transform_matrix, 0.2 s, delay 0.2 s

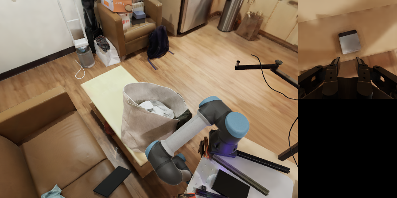R 353 -11 -565, 24 -36 -90, -81 -59 2, 32. Camera 347 519 1032, 11 -61 -79, -98 -18 0
matrix: 0.536 -0.810 0.237 0.353 -0.728 -0.586 -0.357 -0.011 0.428 0.018 -0.904 -0.565; gripper: 0.032

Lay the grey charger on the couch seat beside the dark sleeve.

matrix: 0.534 -0.792 0.296 0.360 -0.692 -0.610 -0.386 -0.022 0.486 0.001 -0.874 -0.561
